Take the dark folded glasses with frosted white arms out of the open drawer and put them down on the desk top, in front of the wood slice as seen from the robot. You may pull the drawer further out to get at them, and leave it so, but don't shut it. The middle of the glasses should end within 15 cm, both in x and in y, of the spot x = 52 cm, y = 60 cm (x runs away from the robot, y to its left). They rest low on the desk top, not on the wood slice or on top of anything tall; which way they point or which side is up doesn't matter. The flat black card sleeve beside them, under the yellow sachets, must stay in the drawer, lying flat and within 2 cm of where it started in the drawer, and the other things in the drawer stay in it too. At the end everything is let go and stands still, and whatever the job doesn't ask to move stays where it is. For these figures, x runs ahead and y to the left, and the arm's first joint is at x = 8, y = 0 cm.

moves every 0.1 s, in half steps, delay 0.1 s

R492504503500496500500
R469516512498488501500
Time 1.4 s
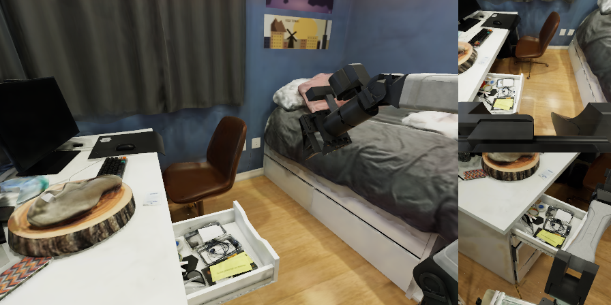C523 R558566393468566568590499543073

R433538524497476502500
R391566536494460502500
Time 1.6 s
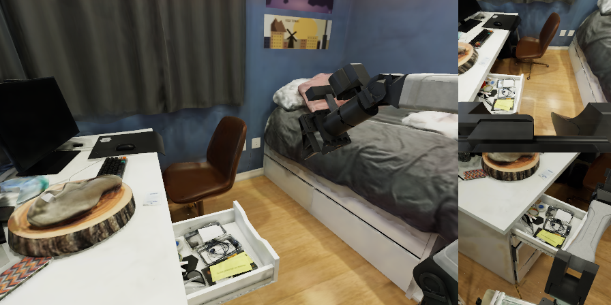C523 R556566394466565568589500545073

R350598538491444502500
R324618530492432503500
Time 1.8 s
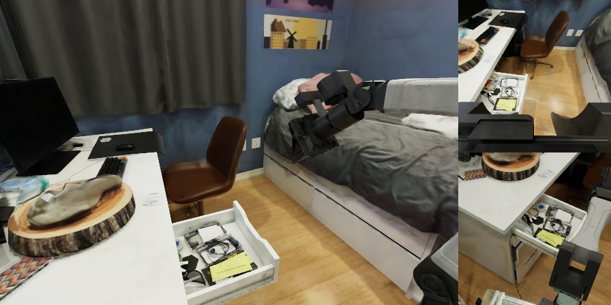C523 R546574397459568561583502555073

R307632515496424508500
R297642495498418514500
